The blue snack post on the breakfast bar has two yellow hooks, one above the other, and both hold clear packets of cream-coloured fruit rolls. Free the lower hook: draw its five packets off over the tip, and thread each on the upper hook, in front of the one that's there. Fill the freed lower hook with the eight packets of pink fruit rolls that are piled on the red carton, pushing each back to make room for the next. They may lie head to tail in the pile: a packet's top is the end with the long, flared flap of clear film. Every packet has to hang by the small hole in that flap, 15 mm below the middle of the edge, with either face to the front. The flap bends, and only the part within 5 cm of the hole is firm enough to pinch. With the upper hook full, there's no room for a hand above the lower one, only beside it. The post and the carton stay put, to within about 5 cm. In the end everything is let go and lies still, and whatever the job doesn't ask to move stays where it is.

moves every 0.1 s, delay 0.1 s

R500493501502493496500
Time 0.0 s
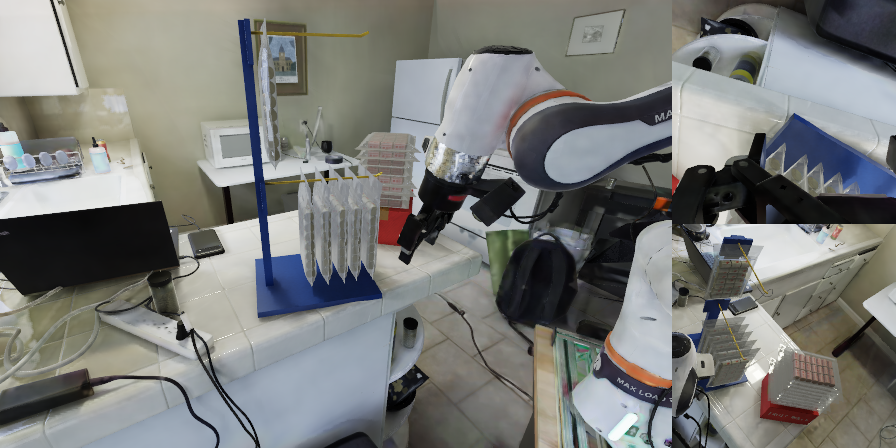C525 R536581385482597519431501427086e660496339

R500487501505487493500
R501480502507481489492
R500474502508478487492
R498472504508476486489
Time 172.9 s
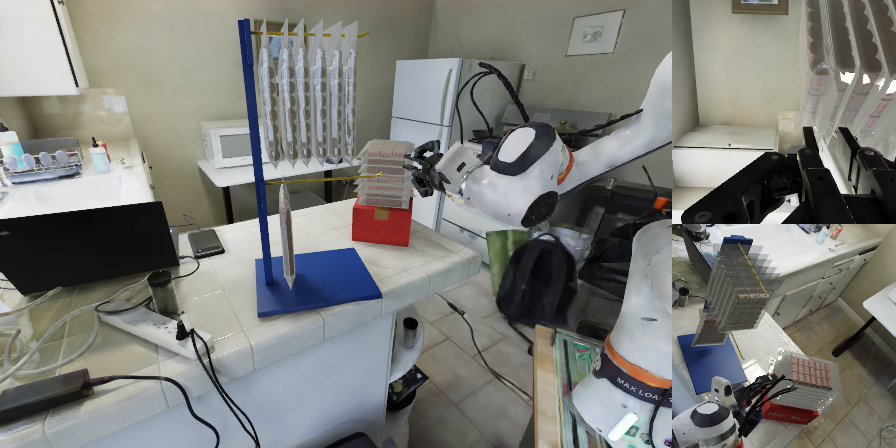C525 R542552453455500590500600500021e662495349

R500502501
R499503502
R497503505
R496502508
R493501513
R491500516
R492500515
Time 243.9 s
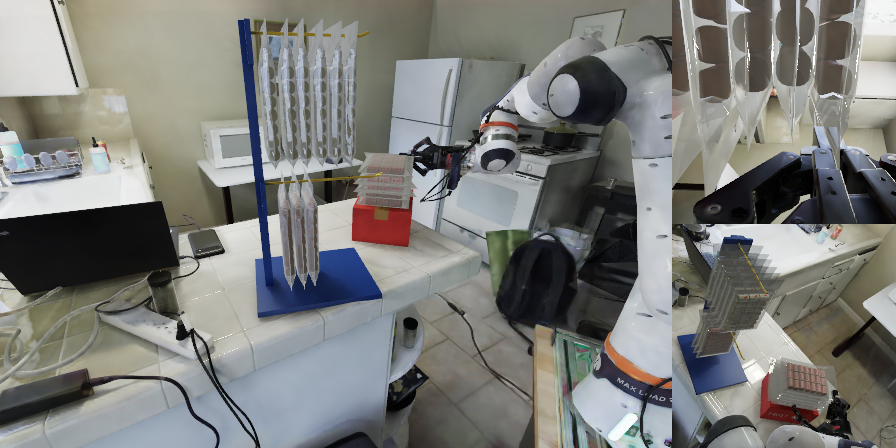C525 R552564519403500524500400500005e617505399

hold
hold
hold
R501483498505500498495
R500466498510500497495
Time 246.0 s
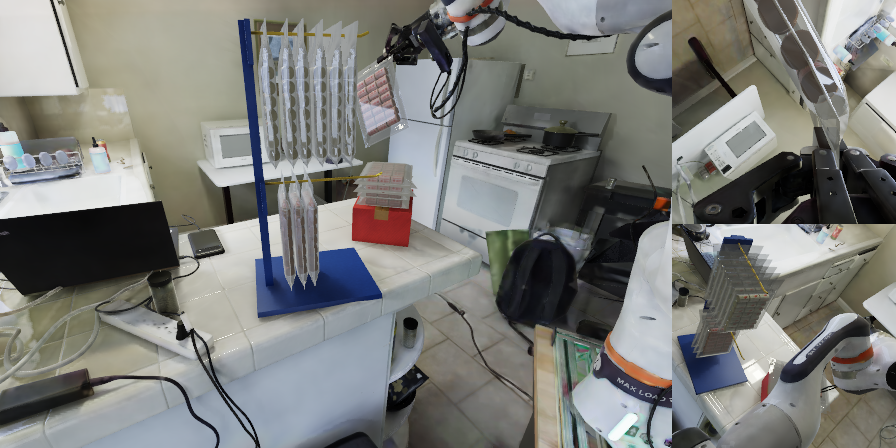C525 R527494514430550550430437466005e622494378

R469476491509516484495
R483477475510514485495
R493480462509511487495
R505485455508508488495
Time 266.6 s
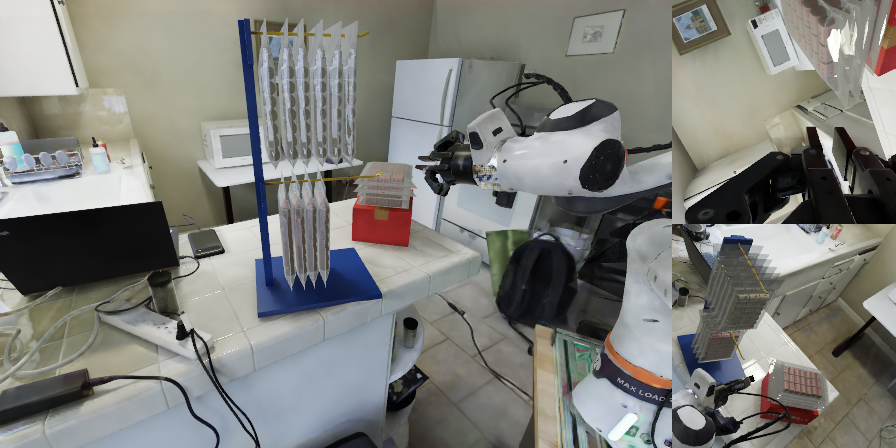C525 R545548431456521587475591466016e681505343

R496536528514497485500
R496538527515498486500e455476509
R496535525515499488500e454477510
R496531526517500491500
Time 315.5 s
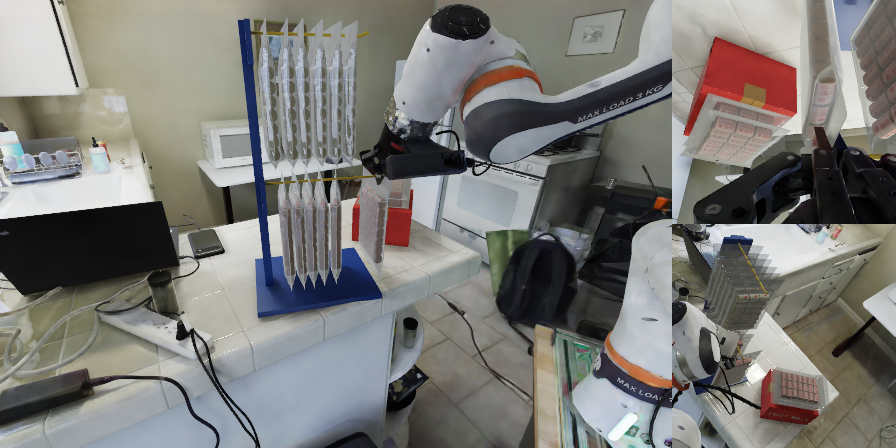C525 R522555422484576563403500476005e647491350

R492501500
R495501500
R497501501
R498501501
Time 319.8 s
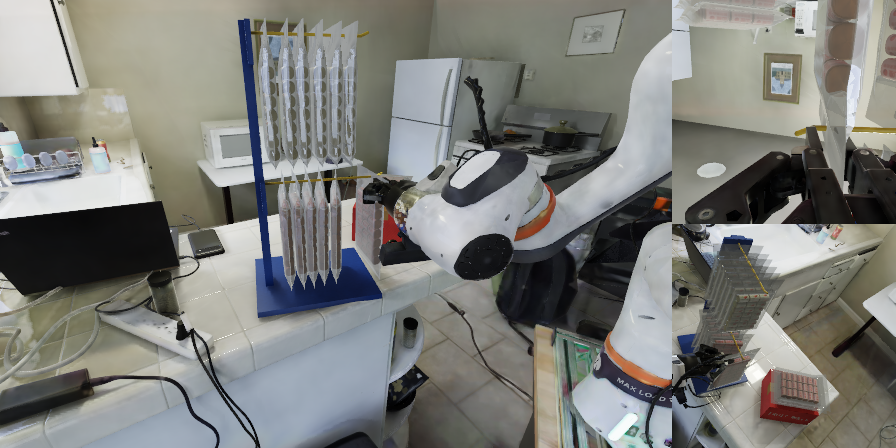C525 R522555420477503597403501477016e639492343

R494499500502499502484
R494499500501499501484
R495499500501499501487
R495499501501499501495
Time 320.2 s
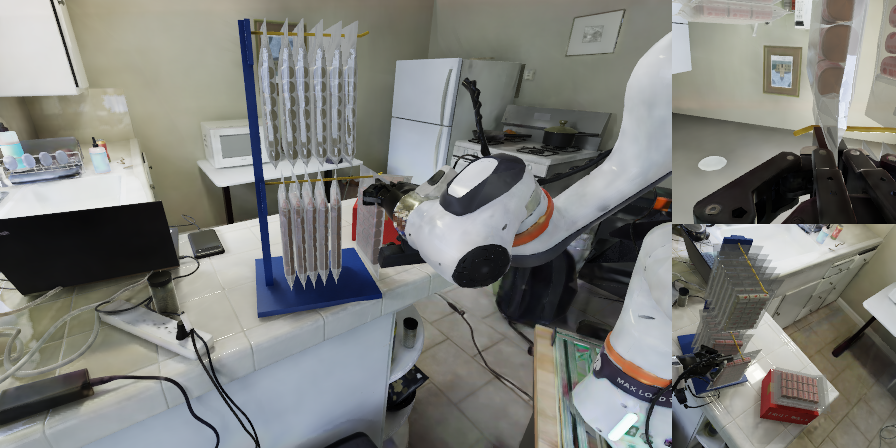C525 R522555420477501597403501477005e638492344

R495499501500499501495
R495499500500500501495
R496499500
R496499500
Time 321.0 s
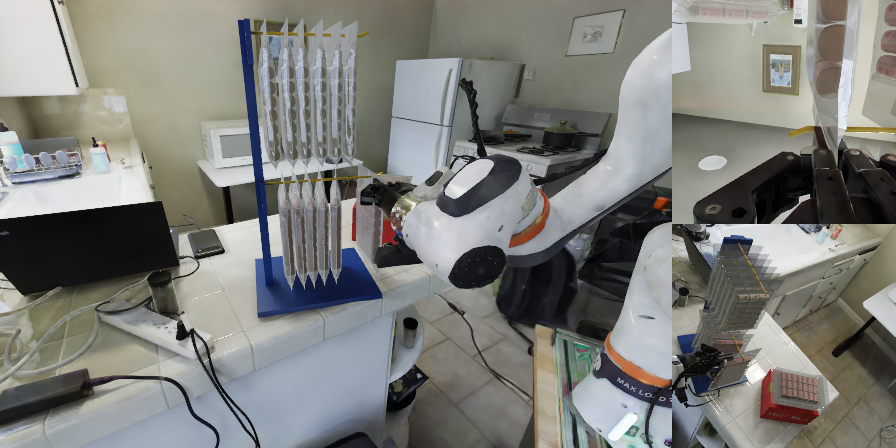C525 R520555420476500597403500476005e636491345

hold
hold
hold
hold
hold
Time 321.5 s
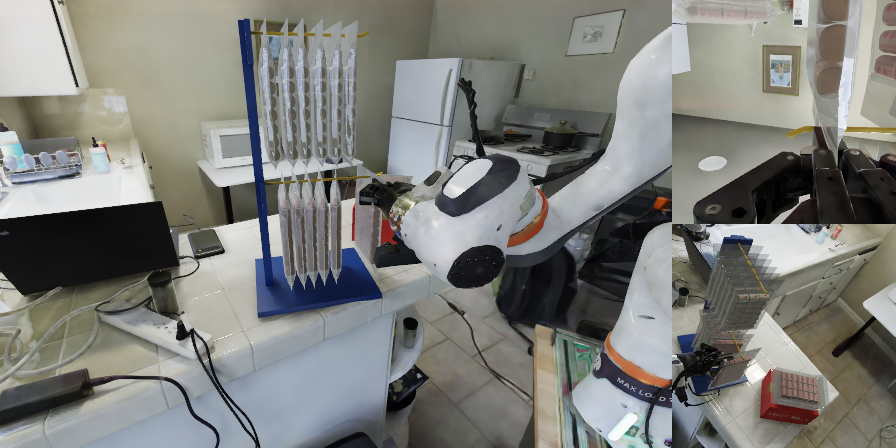C525 R520555420476500597403500476005e636491345

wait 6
R499499499
R496499498
R489499496
R482499495
R472499493
R465499492
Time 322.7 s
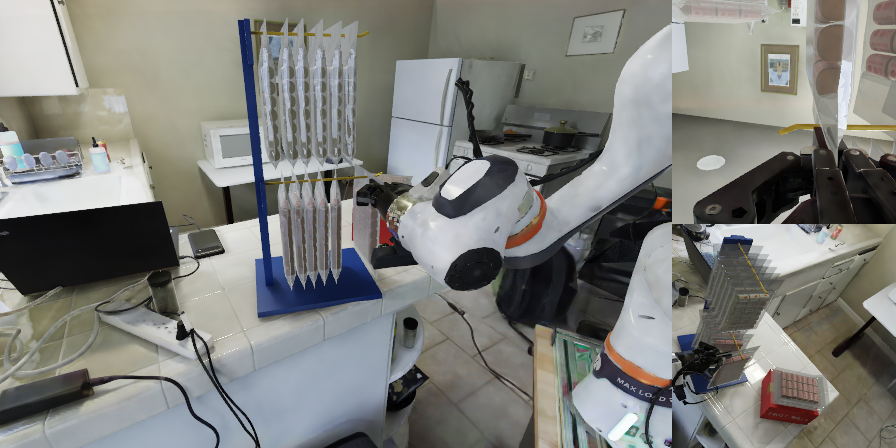C525 R518555419476500597403499476005e634491346

R464500493
R465501494
R472501496
R478499498
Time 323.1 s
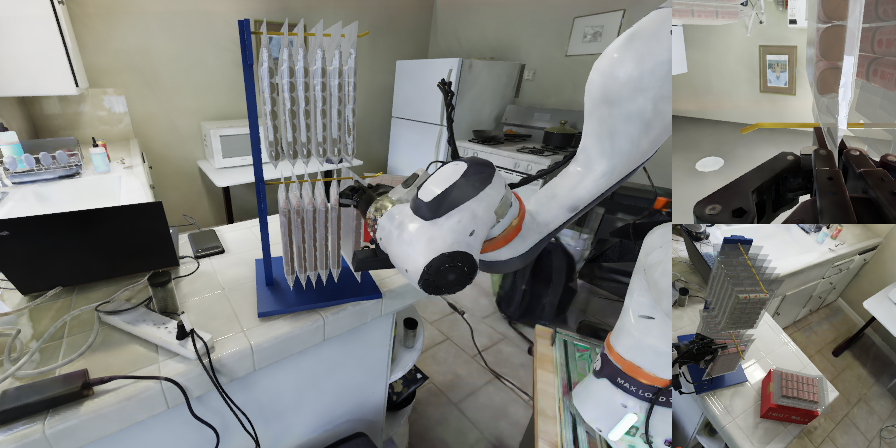C525 R509555416477500597403498477005e627491350

R486499499
R491499499
R494499499
R495499499
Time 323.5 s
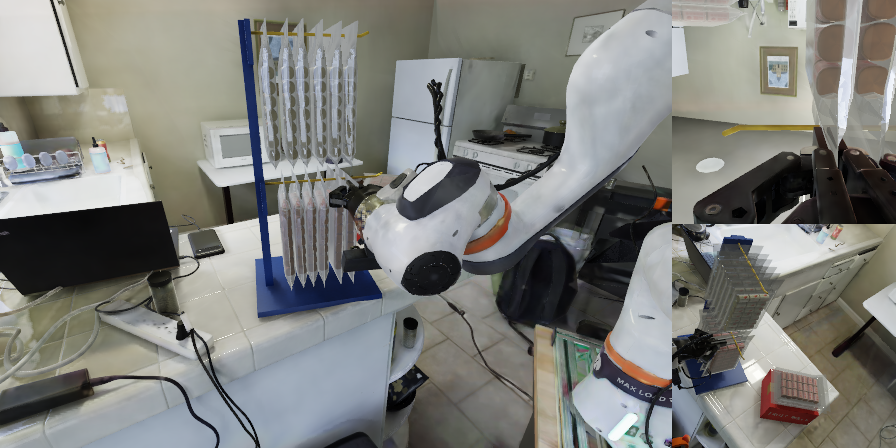C525 R506555416477501597403498477005e623492353

R495499498501499498514
R496499499501499498511
R497499499501499499510
R499503499
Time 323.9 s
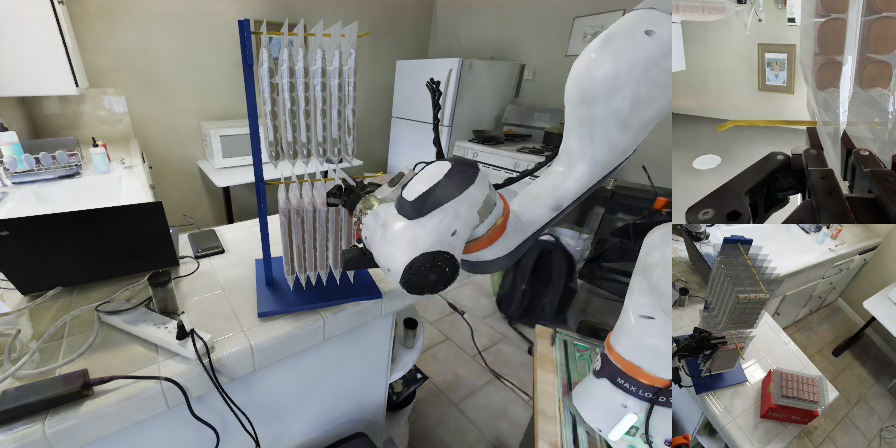C525 R505554416477500597403499477016e622492353

R501505499
R501505499
R501504499
R501503499
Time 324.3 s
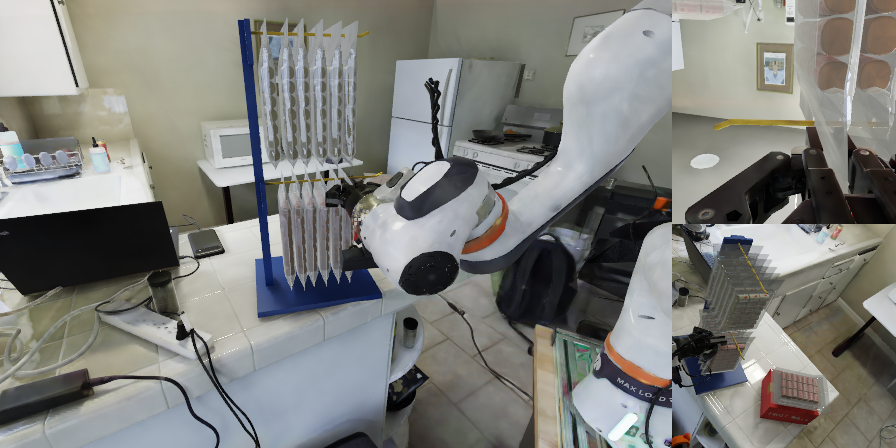C525 R504555416476500597403500476016e622492353

R502502499
hold
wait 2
R504500493
R506500487
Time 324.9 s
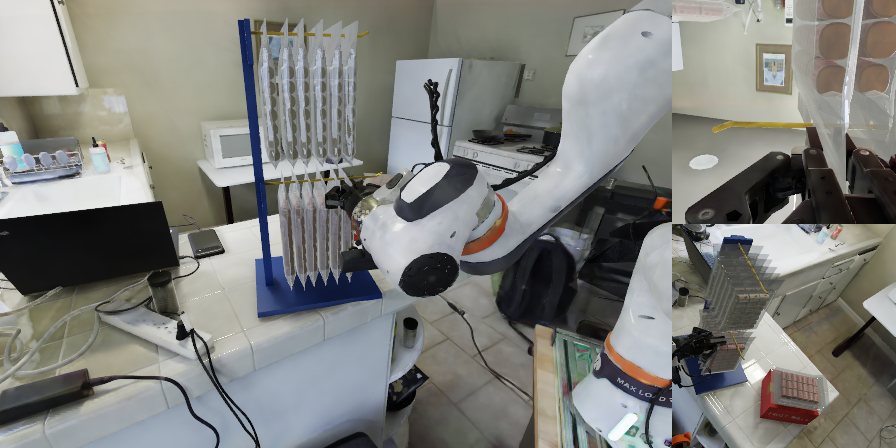C525 R504555416476500597403500476016e622492353

R509500477
R511501472
R512500472
R513499476
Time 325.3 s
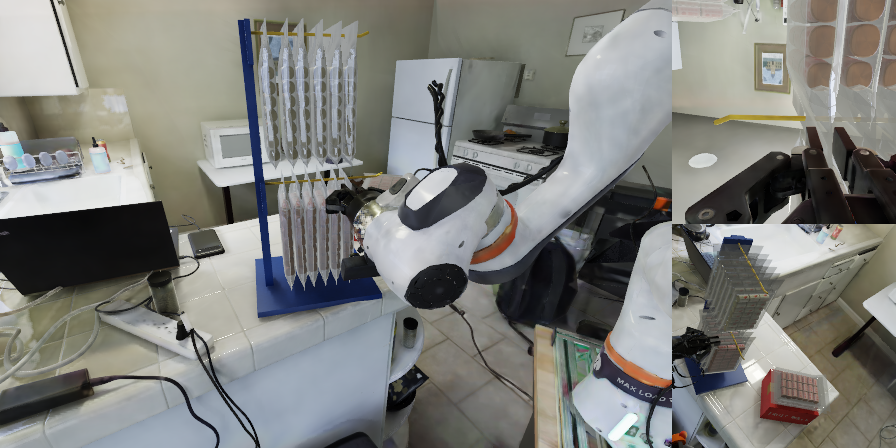C525 R504555410475500597403500475016e622492353

R512499484
R512498489
R512497491
R512497491
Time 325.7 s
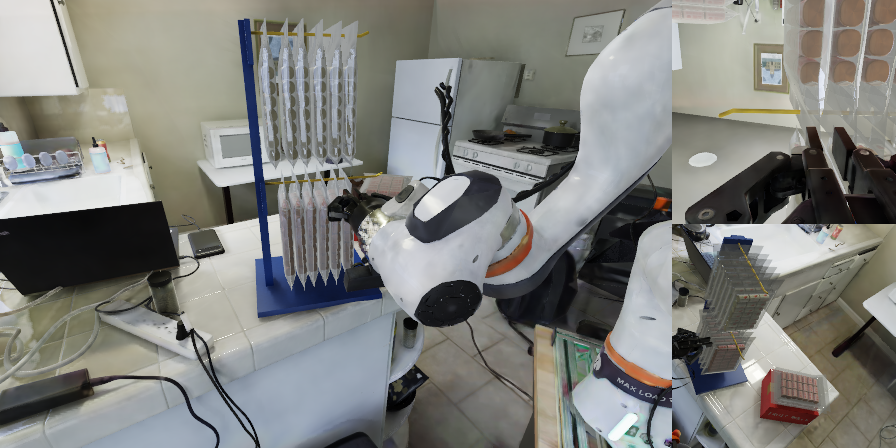C525 R505556404475500597403500475016e622492351

R511496490
R511496490
R511496490
R511497492
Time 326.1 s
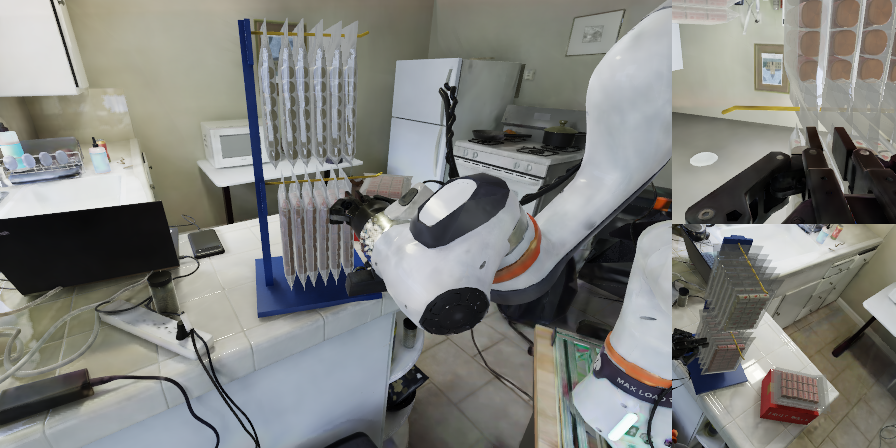C525 R506556401475500597403500475016e623492351

R511497495
R510497498
R509496500
R509496500
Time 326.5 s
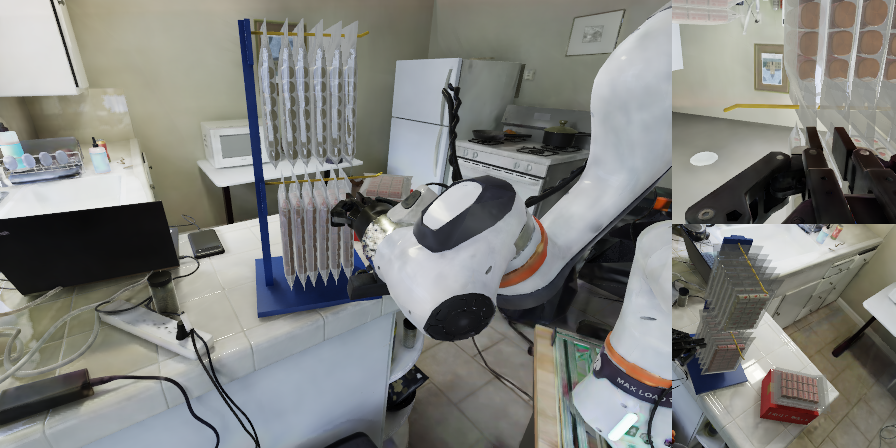C525 R506556399475500597403500475016e623492350

R509496500
R509496500
R508496500
R505497500
R503499500
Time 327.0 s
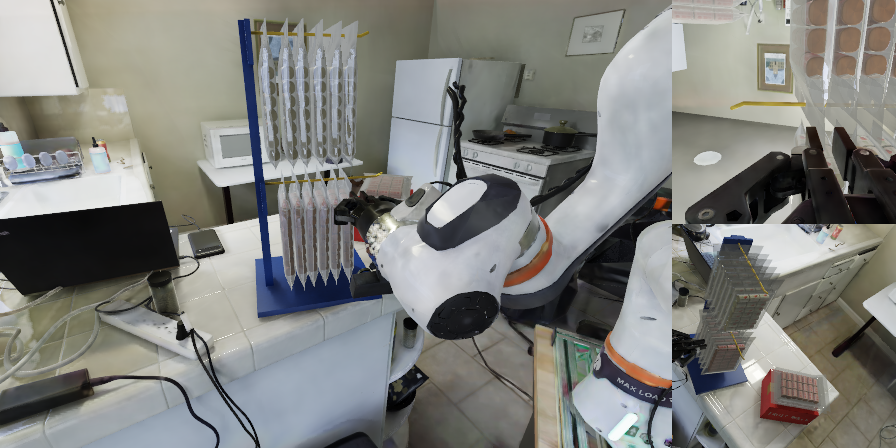C525 R509555399477500597403499477016e624492349

hold
R498502501
R497502501
R497502501
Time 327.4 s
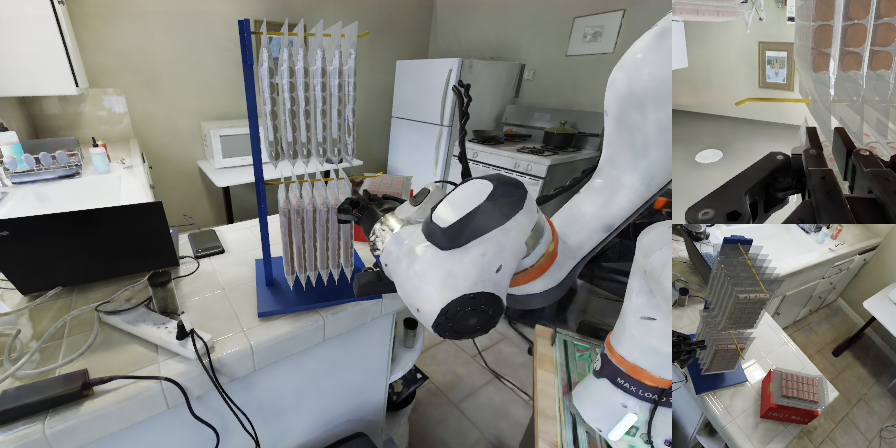C525 R509555399476499597403500476016e625492349

R497502501
R497502501
R497502501
R497502501
R498501501
R498501501
R498500501
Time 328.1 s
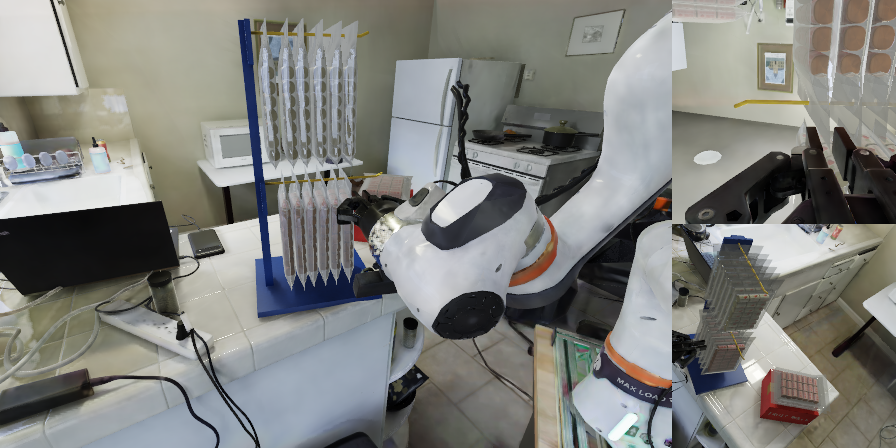C525 R509555399476500597403500476016e626492349

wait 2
R498500500
R498500500
R513501504497501499500
R527501508494501499500
R531500508494502499500
R541496514493502500500
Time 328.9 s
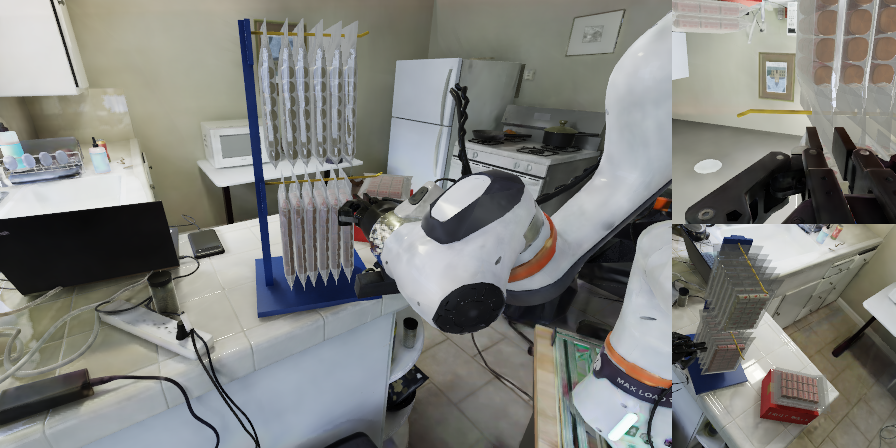C525 R511557401477506597403500477016e629492347

R548496517491503500500
R554497522489503500500
R548495518491503501500
R548495519490503501500
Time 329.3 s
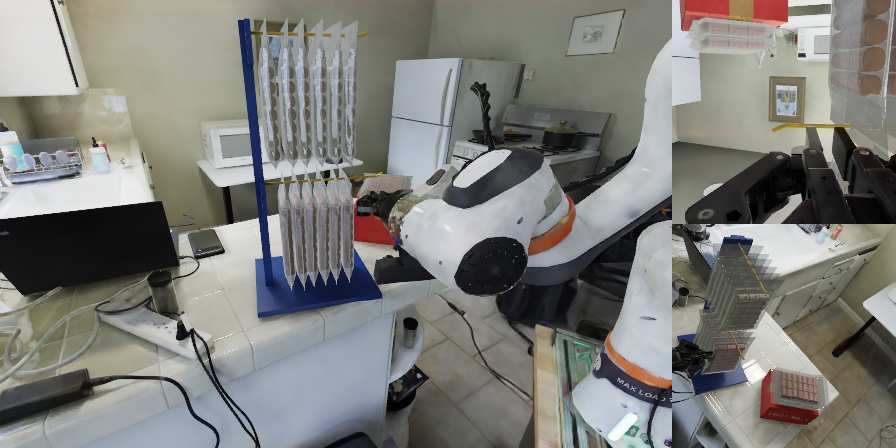C525 R522557407481516597402498481016e641492343

R548497521488503501500
R549499525486504501500
R542499521489503501500
R538498524487503502500
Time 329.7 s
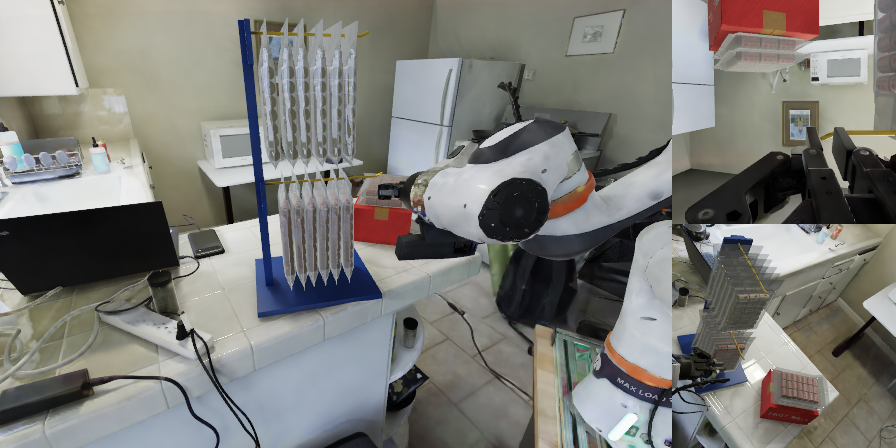C525 R531556414484526595401496485016e651494339

R536499526485503502500
R535498532483504502500
R528499523487502501500
R522498525487502502500
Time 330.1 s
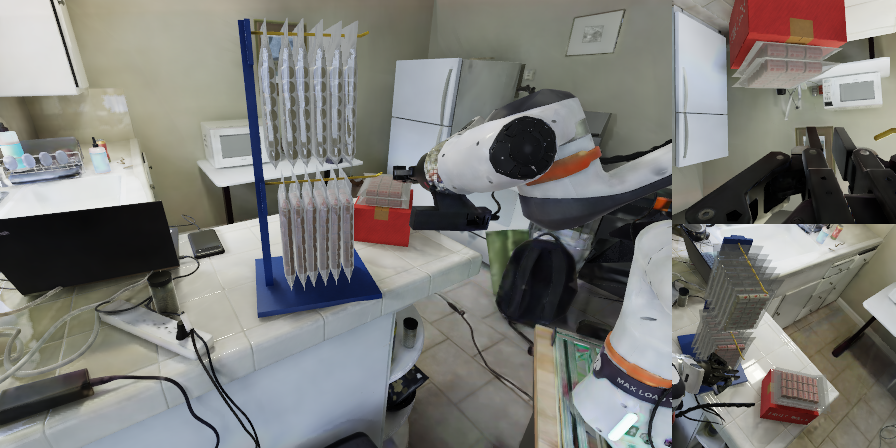C525 R539553423488539591401492490016e660496339

R516497527485502502500
R514495534483502503500
R510494529486502502500
R504492532486502503500
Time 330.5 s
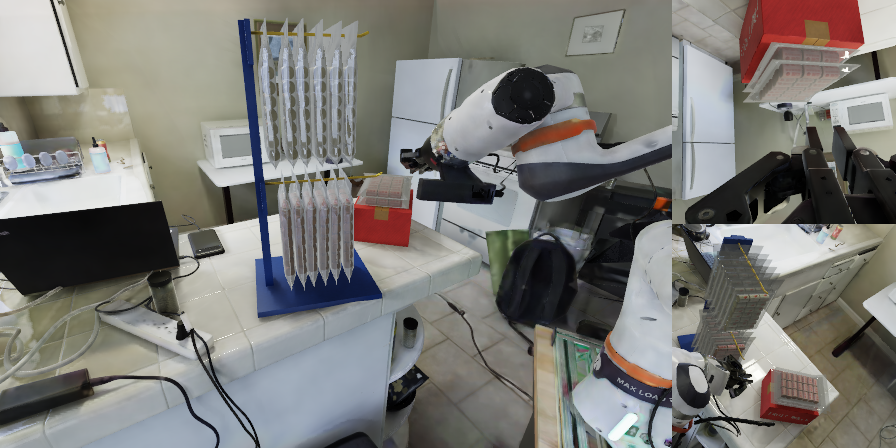C525 R545550434488552585401488493016e663496341

R498493534486501503500
R494493539484501504500
R493496535486501503500
R488498537486501503500
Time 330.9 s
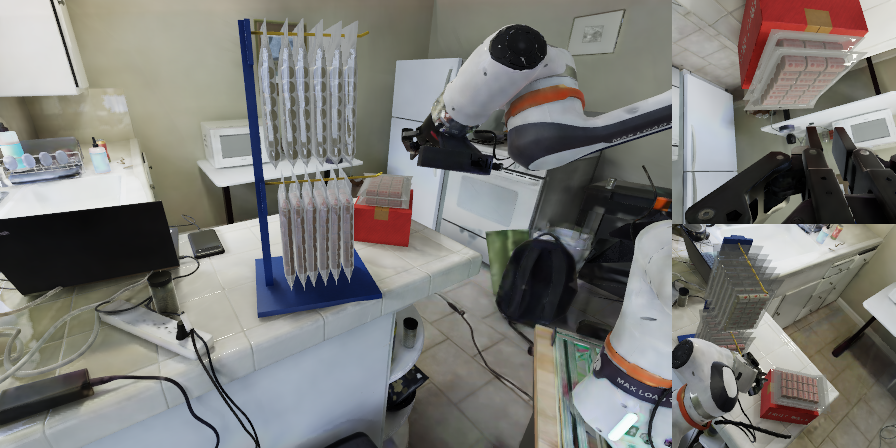C525 R546546443486560579402483495016e663496344

R484500538486501503500
R481500541485501504500
R482502535487501503500
R480504536487500503500
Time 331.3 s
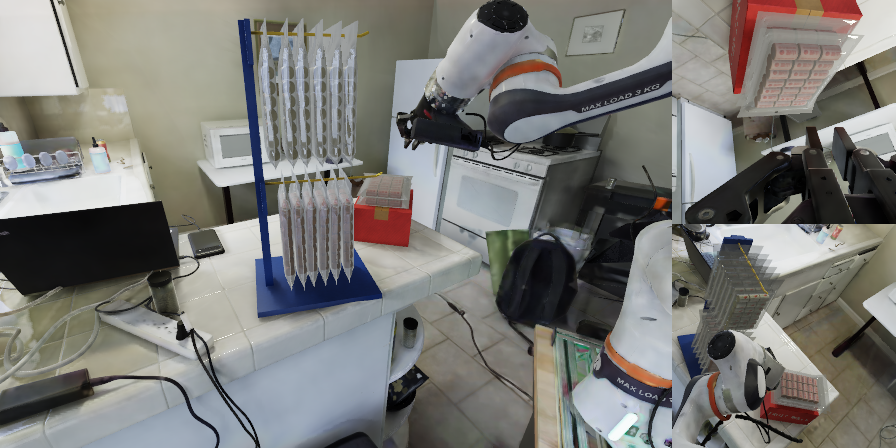C525 R544542455483568571403477498016e658493350

R478505536486500504500
R476506540485500505500
R479506534488500504500
R479508536488500504500
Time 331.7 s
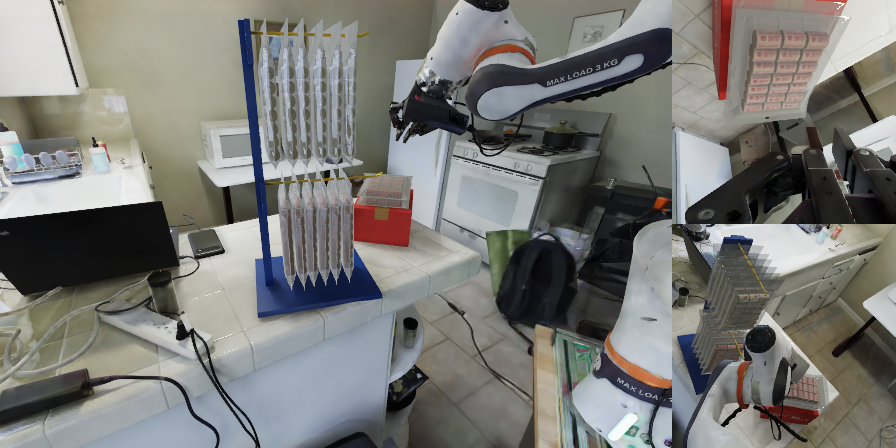C525 R540540468477575562405470501016e650491357

R478510537487499505500
R478510541486499506500
R481509535489499505500
R485509537489499505500
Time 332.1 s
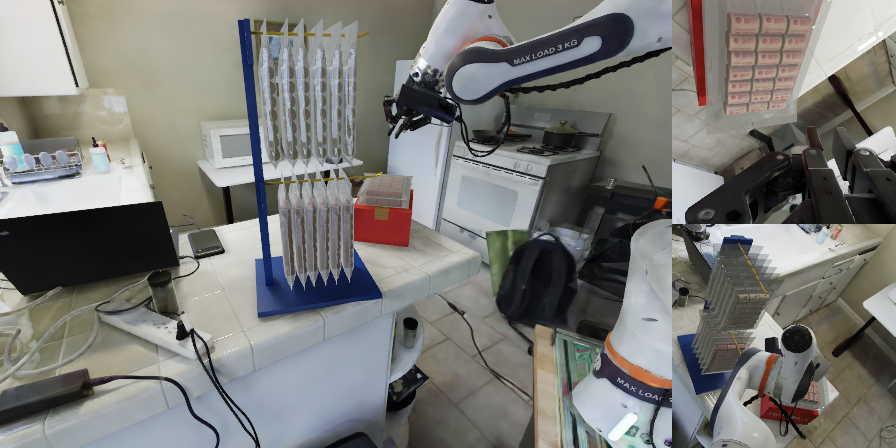C525 R537540480470580553407463504016e643491364

R487510537489499506500
R490509542488498508500
R492509535490499506500
R499508534492498507500
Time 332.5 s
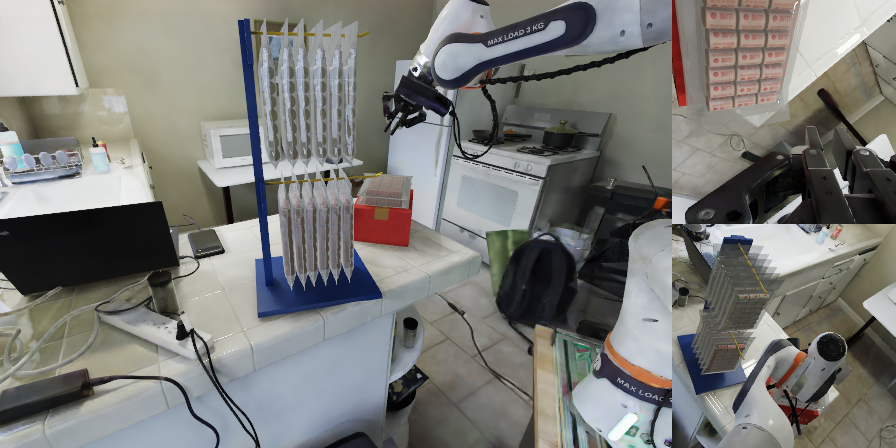C525 R537540492462581545411455507016e636491370

R504507531492497508500
R510506532492497510500
R509506526493497508500
R514508523493497509500
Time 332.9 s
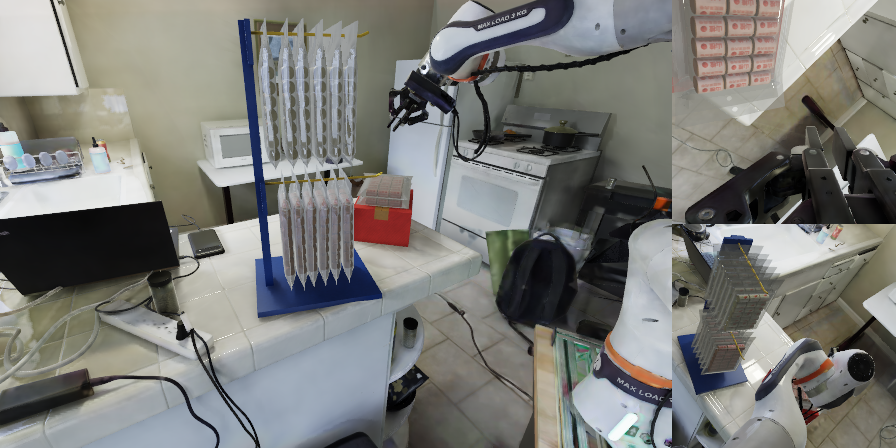C525 R541539502453578541416446507016e632492373

R518510520492496510500
R523512521491495513500
R517512513493495509500
R518515511493495511500
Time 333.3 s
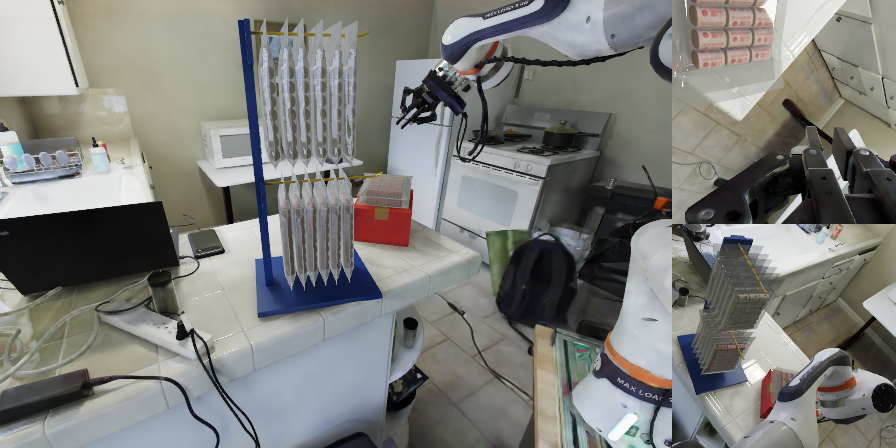C525 R550539511442572537424435507016e630493376

R517518508493494514500
R515520506493494514500
R519528506493493516500
R518535503494493519500
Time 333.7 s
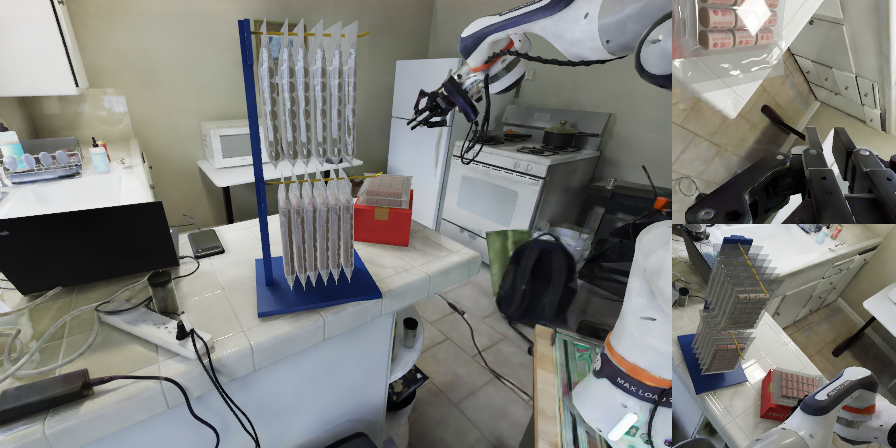C525 R558540516431564534434425506016e630493379

R511533499494494516500
R509540495495494517500
R506543491495494519500
R502539489496494518500
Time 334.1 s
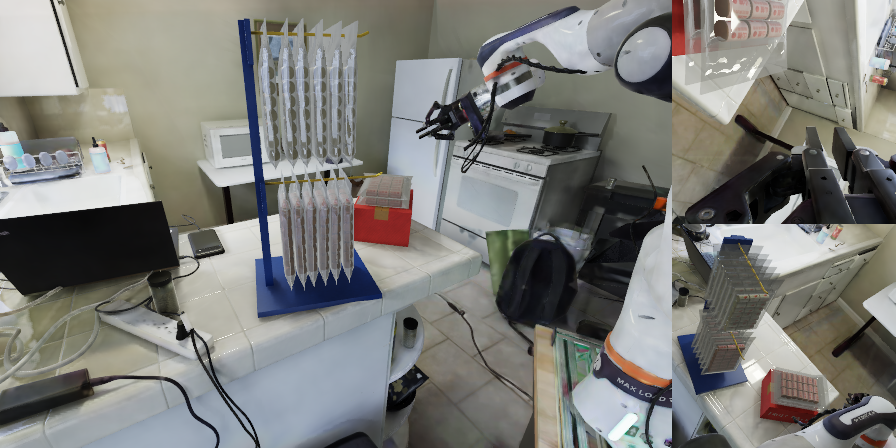C525 R566548519419550530448414505016e628495383

R503544489497494519500
R501545488497494520500
R499541488497495519500
R498545488498495520500
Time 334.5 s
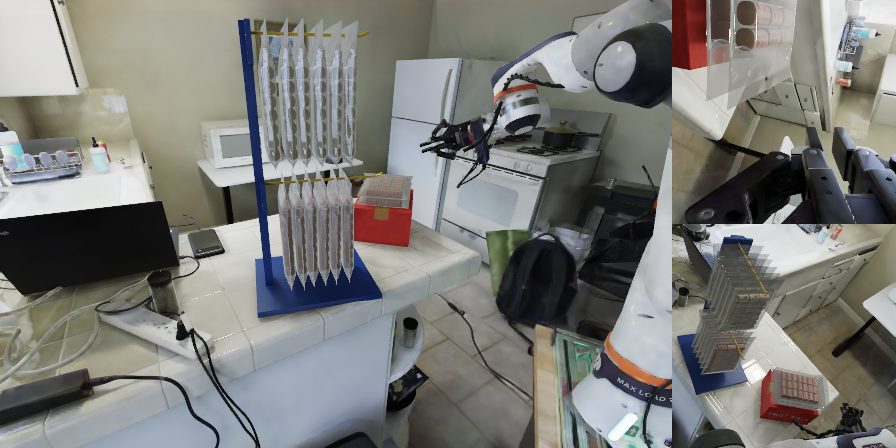C525 R570561519410532528467406503016e625498389

R495546488499495521500
R493541488499496520500
R487539490499496518500e488521532
R482532492499496517500
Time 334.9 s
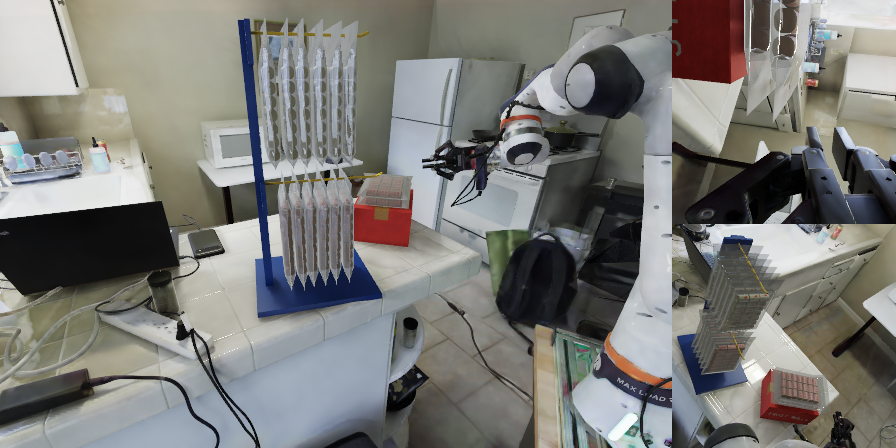C525 R572572518405517527483402501016e622502396

R479525492500496516500
R480520492499496514500
R480513493499496510500
R480506494498496507500
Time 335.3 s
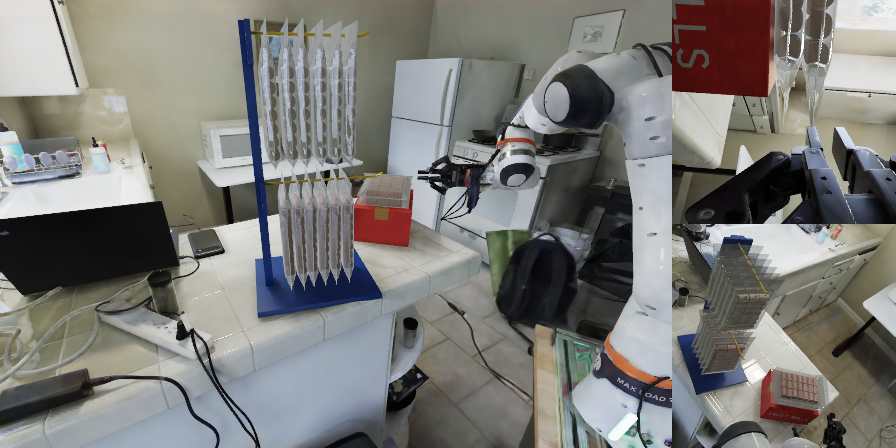C525 R568582518404504527496400499016e619507404

R480499495498496505500
R480496495498496504500
R481496496498497504500
R481498496498497503500
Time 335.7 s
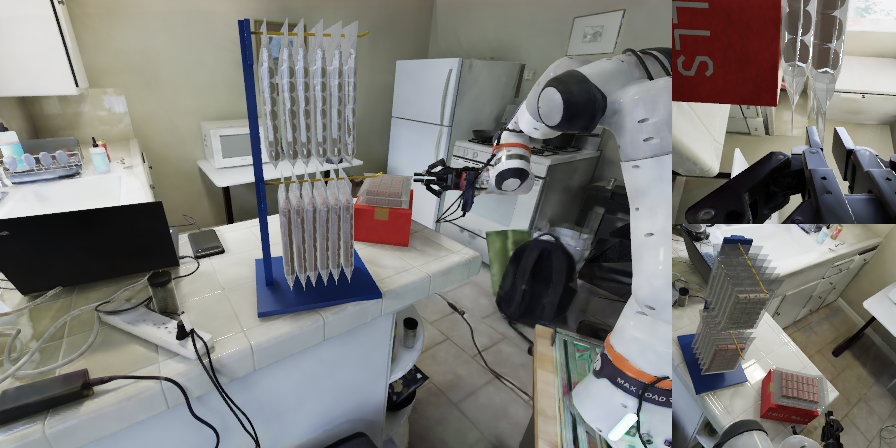C525 R565582519403502526498400498016e618509406

R481500496497497503500
R483502496497497502500
R485502496497497502500
R487503495497497502500
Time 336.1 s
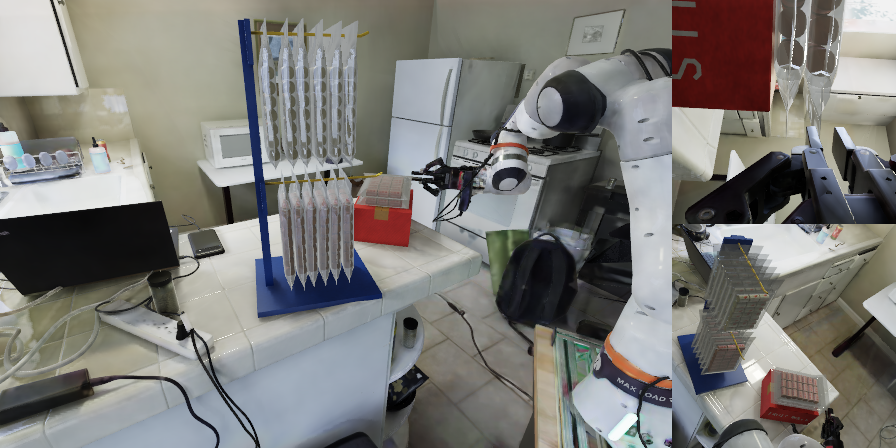C525 R563581519403501526499400498016e618509406

R488502495497498502500
R488502495497498502500
R488502495497498502500
R490502495497498501500
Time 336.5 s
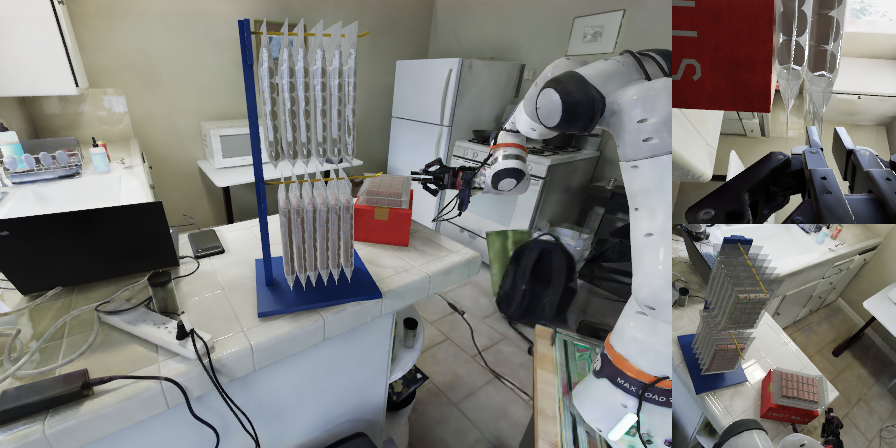C525 R562581519403500525499400498016e617509406

R493501496497498501500
R496500497497498501500
R499498499
R501498500
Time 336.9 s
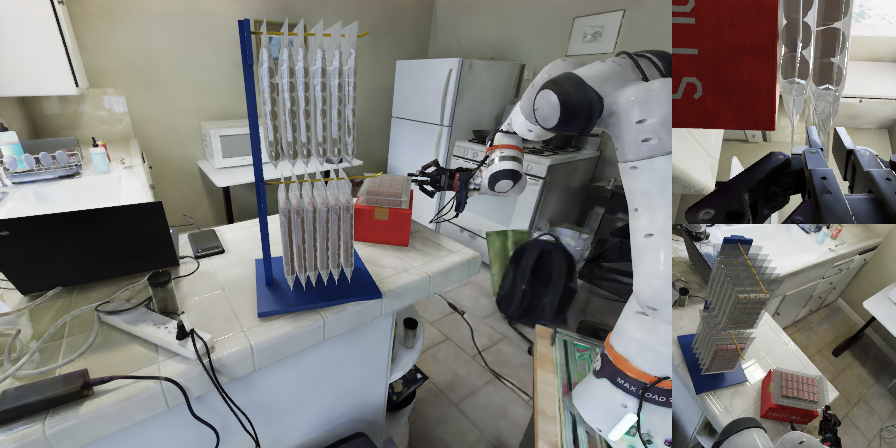C525 R560582518403500524500400500016e616510406

R502498500
R503499500
R502500500
hold
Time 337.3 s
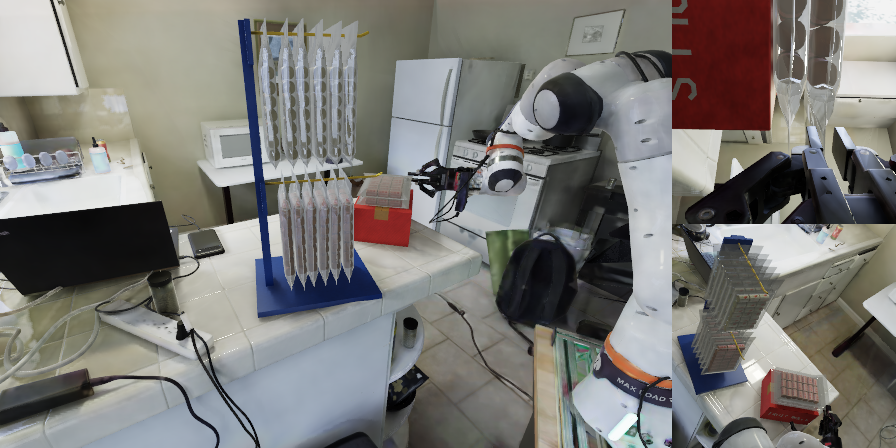C525 R561581518403500524501400501016e616510406

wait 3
R498500500
R497500500
R493500501
R491501502
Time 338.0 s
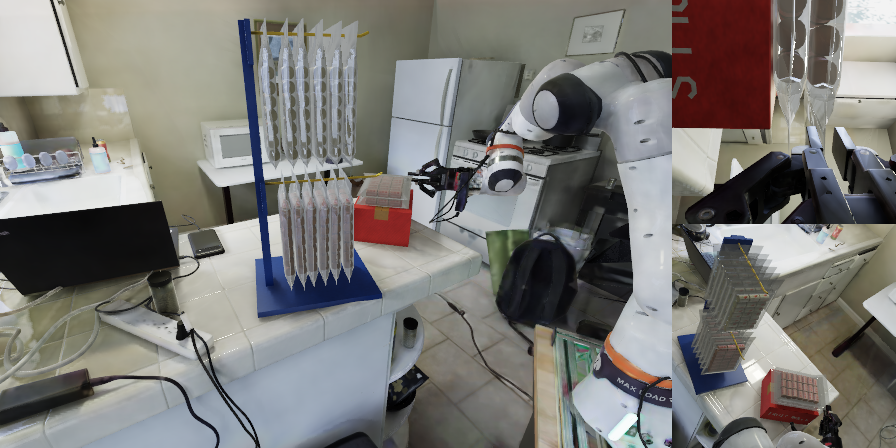C525 R560581518403500523500400501016e616510406

R489501503
R488501504
R488501505
R489501506
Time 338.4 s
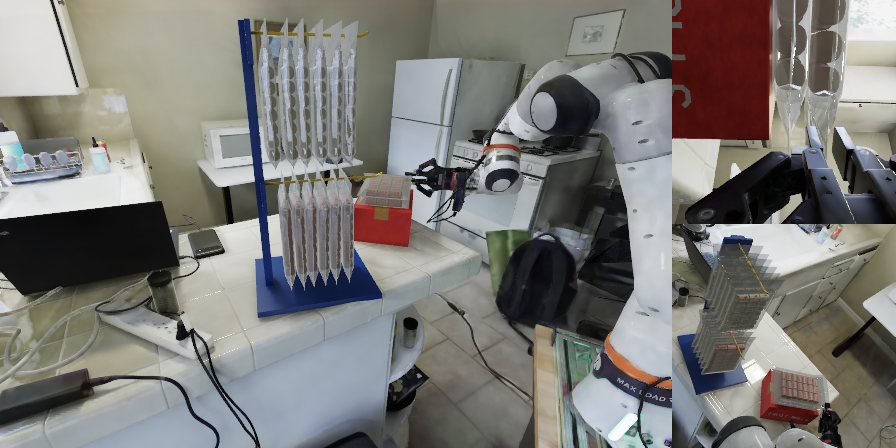C525 R557581518402500522500400500016e615510407

R490501506
R490501507
R493502507500503500500
R495502507500503499500
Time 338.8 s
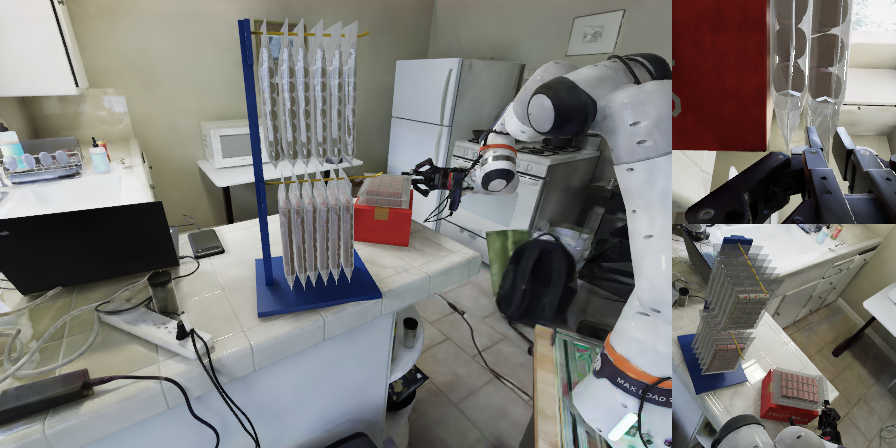C525 R554581518402499521501400500016e614511407

R497502506500503499500
R498502506500503499500
R499502505500503499500
R499502505500503499500
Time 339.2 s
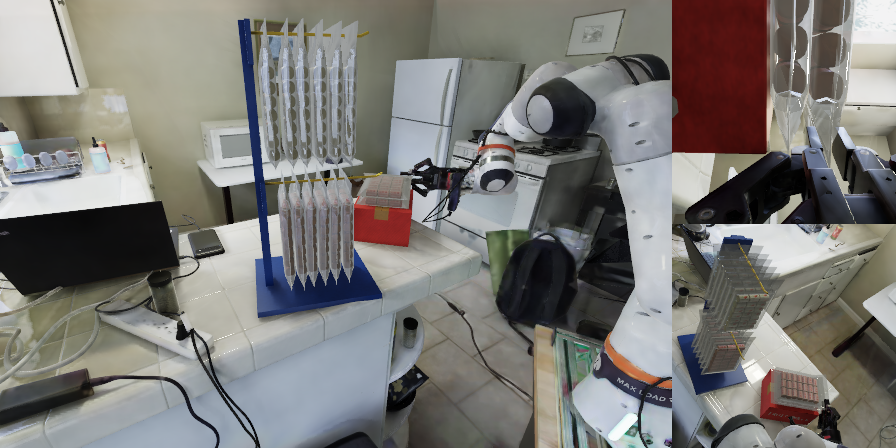C525 R554581518402499521501400500016e614511407

R499501504
R499499502
hold
R501498500
